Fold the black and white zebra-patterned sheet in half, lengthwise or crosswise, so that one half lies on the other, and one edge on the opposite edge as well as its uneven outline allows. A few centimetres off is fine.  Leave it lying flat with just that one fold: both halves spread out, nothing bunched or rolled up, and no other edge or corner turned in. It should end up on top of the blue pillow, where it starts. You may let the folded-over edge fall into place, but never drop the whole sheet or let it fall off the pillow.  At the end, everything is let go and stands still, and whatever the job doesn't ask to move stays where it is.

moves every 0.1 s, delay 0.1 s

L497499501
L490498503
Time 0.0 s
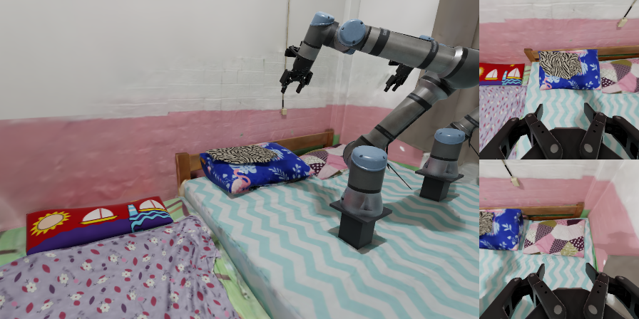C518 R729518645477588541585498552087 L555515537473587541586502551088

L477496507499500499500
L461494512498501498500
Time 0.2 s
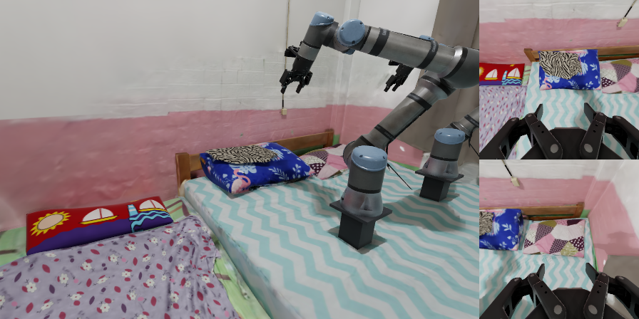C518 R729518645477588541585498552087 L554515537474587541586502551088

L444494518496501497500
L428497525495502496500
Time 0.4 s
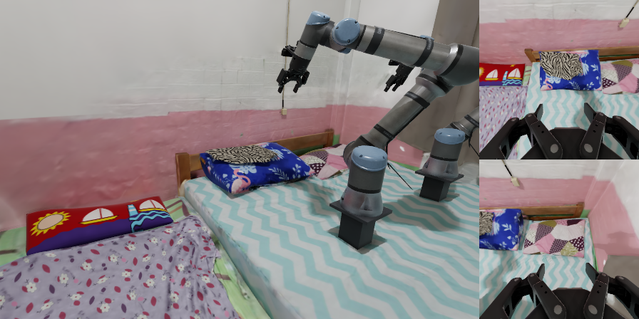C518 R729518645477588541585498552087 L550515538474588540586502551088

L412503533495502495500
L398513541494502495500
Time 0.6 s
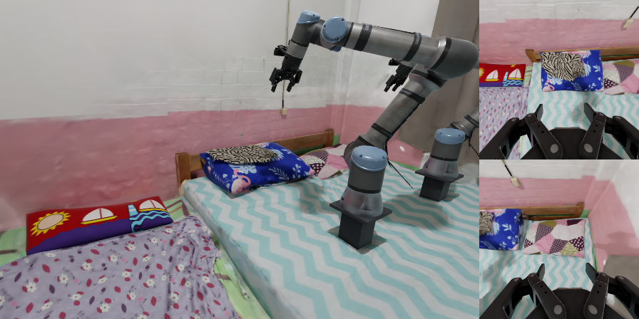C518 R729518645477588541585498552087 L542514540476589539586501551088

L387525549493502495500
L410523540495502496500
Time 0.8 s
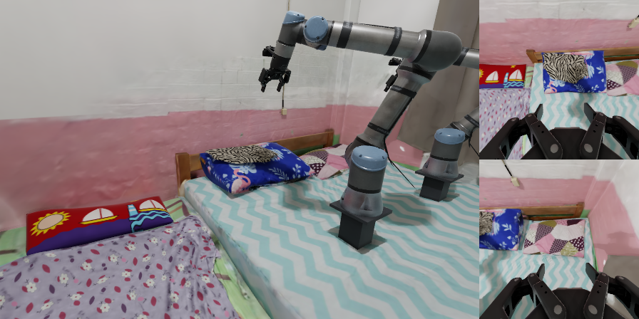C518 R729518645477588541585498552087 L531515545478590537587500550088

L405535546494502496500
L401549553494502496500
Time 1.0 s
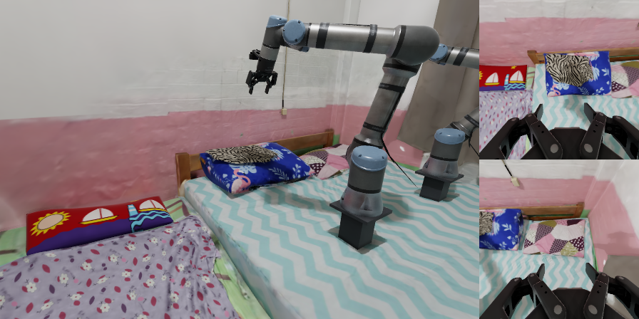C518 R729518645477588541585498552087 L518518550480592535587500549088

L421543544495502497500
L414558552494502496500
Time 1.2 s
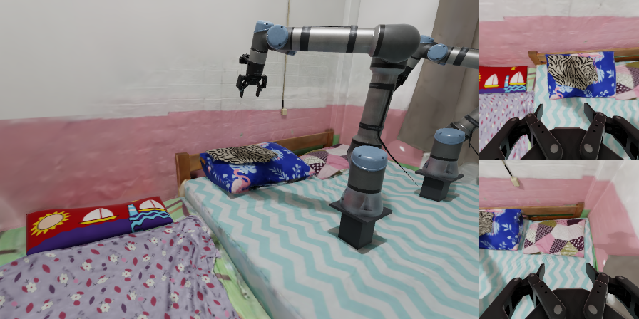C518 R729518645477588541585498552087 L507523556482593532587500548088

L410574559493503496500
L429562548494502497500
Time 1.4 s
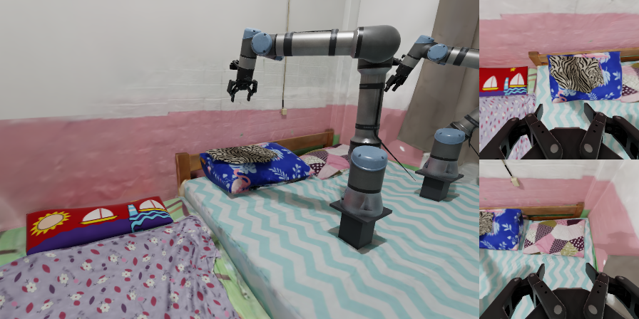C518 R729518645477588541585498552087 L497529562484594530588500548088

L425578555494502497500
L426593559494502497500
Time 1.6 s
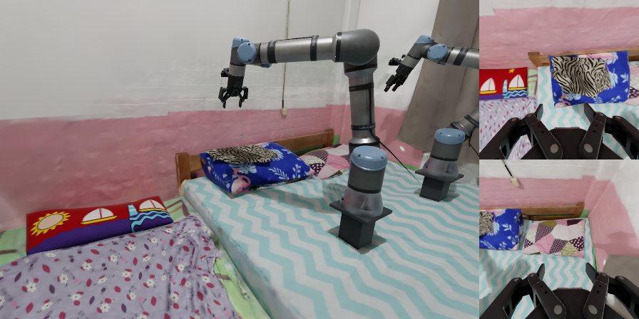C518 R729518645477588541585498552087 L487537568486595528588499547088

L442577548495502497500
L442590552494502497500
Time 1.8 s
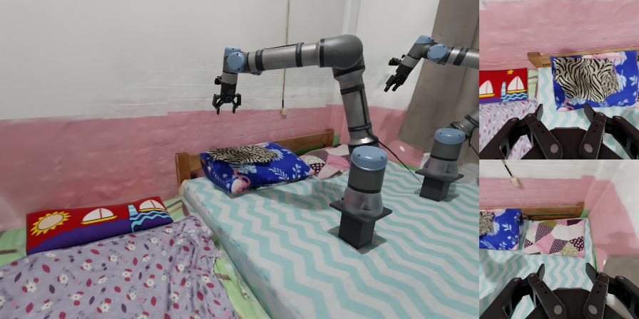C518 R729518645477588541585498552087 L478547575487596526589499546088

L446598552494502497500
L449608554494503497500
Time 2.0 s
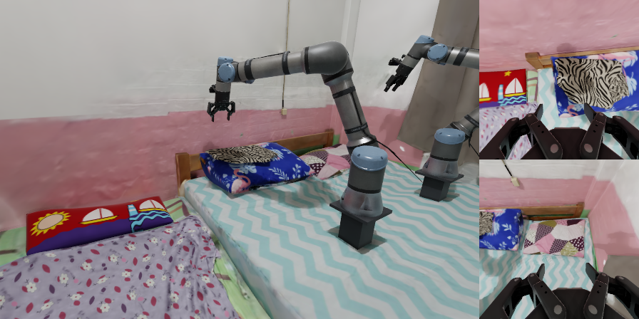C518 R729518645477588541585498552087 L471557581489597523589499545088

L462587542495502498500
L468586540495502498500
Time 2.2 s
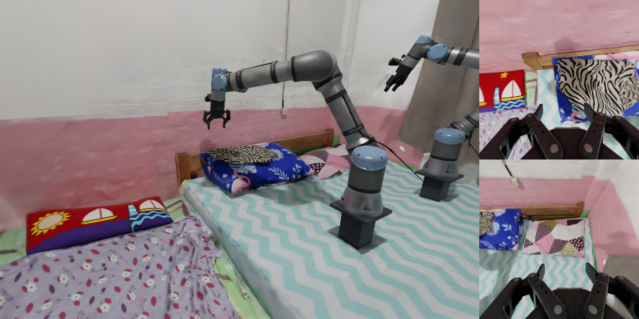C518 R729518645477588541585498552087 L465570587490597521590499545088

L475580535496502499500
L479572531496502499500
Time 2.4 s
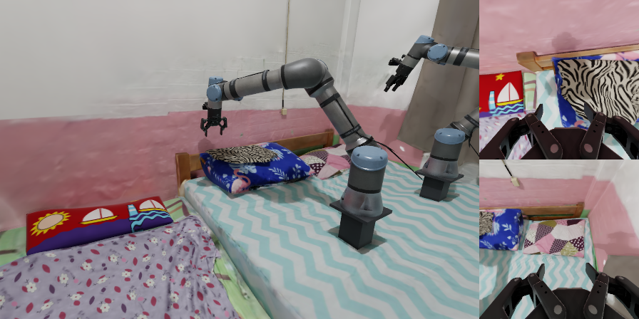C518 R729518645477588541585498552087 L461580592491598519590500544088

L485558524497501499500
L490540516
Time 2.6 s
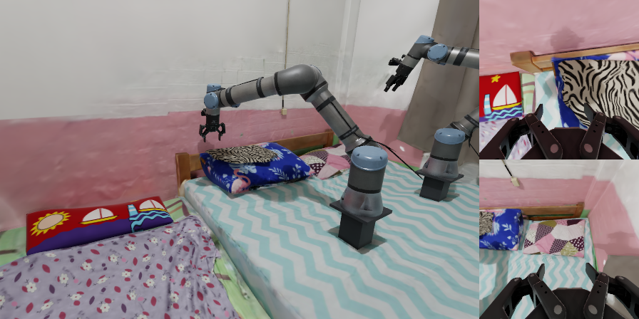C518 R729518645477588541585498552087 L458589596492598518590500543088

L494524510
L497513505
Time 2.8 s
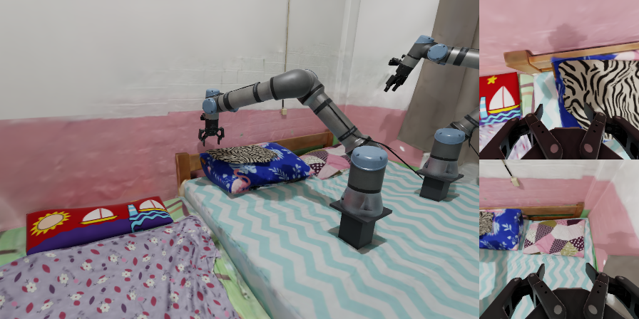C518 R729518645477588541585498552087 L457594598492598517590500543088

L499506503
L500503502
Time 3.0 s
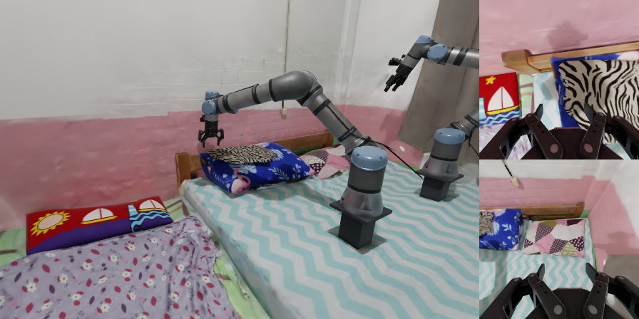C518 R729518645477588541585498552087 L456596599492598516590500543088

L500502502
hold
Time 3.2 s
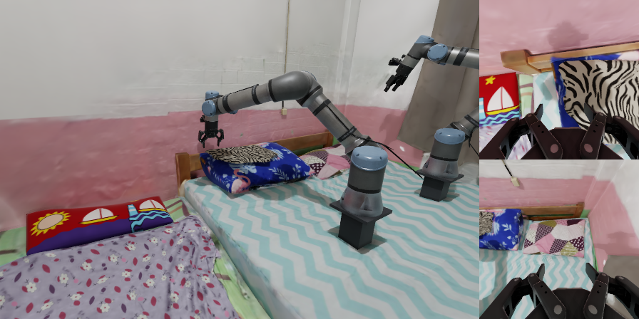C518 R729518645477588541585498552087 L456597599492598516590500543088

hold
hold
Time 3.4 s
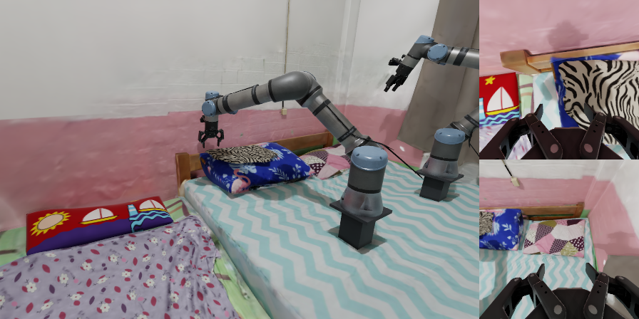C518 R729518645477588541585498552087 L456597599492598516590500543088

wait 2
L502505499500500500471
L503509498500500500471
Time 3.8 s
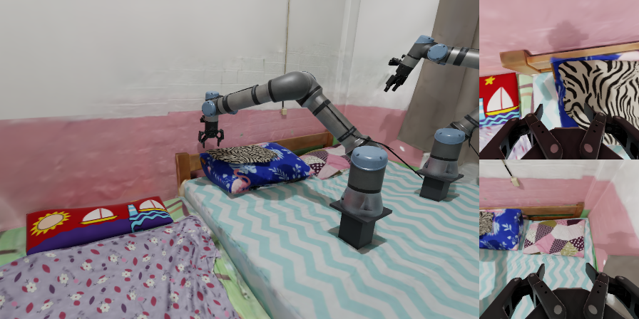C518 R729518645477588541585498552087 L456597599492598516590500543088

L505514497500500500471
L506515497
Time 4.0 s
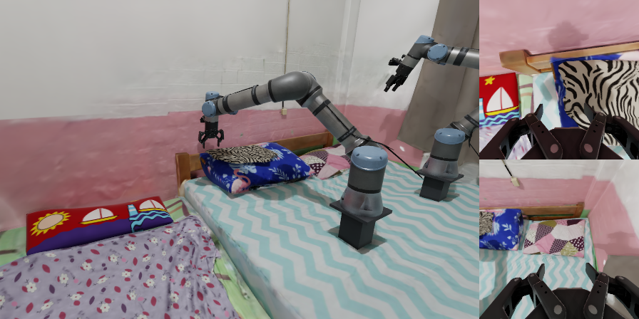C518 R729518645477588541585498552087 L456598599492598516590500543082

L505515498500499500460
L504514499501499500473
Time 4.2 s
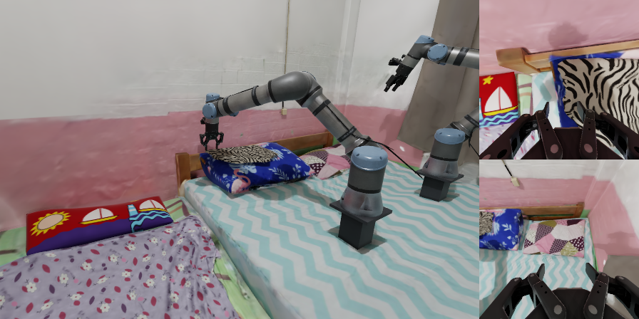C518 R729518645477588541585498552087 L457600599492598516590500543061

L503513500501499500477
L502513500501499500477
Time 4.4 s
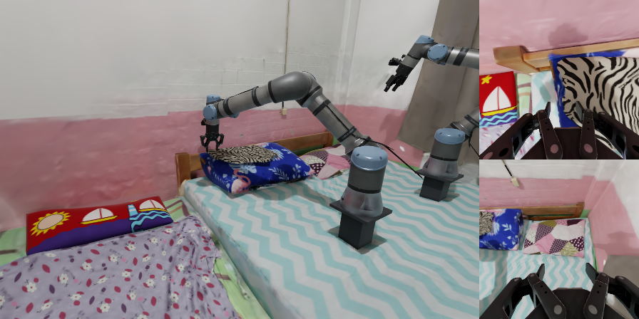C518 R729518645477588541585498552087 L457602599492598516590500543053

L502512500500500500488
L502512500
